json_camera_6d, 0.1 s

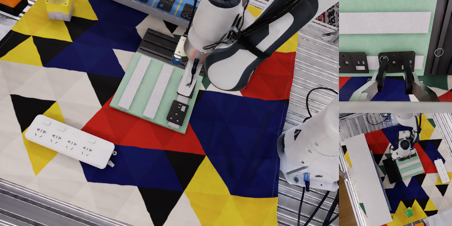R 50 -94 864, -19 44 88, 31 -82 48, 26. Camera 743, 18 -45 -87
{"arm": {"position": [0.050, -0.094, 0.864], "rotation": [-0.931, -0.365, -0.019, 0.311, -0.818, 0.483], "gripper": 0.026}}

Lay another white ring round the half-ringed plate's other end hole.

{"arm": {"position": [0.085, -0.132, 0.882], "rotation": [-0.937, -0.349, -0.020, 0.296, -0.822, 0.487], "gripper": 0.027}}
